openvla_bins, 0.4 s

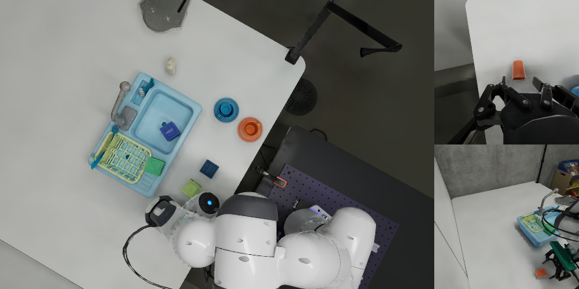R -147 306 1266, -37 40 84, -71 -70 2, 77. Camera 1319, 1 -4 -100

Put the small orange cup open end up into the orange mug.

128 128 128 128 128 128 222
